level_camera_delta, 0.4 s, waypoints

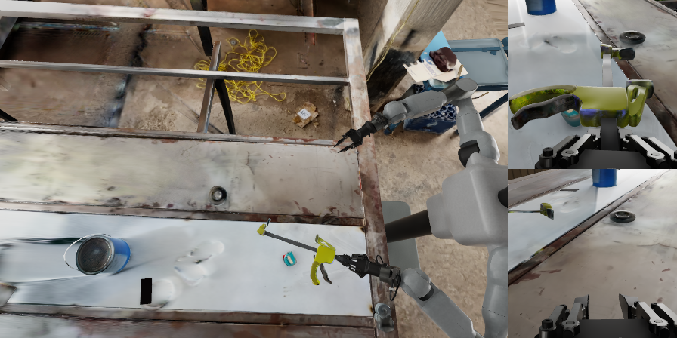R 417 1189 563, -79 44 -43, -47 1 88, 35. L 358 1184 47, -80 52 31, 35 -2 94, 18. Camera 1343, 0 93 36, 100 0 0

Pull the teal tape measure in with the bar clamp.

R500500500501499499501 L453516618498503500482
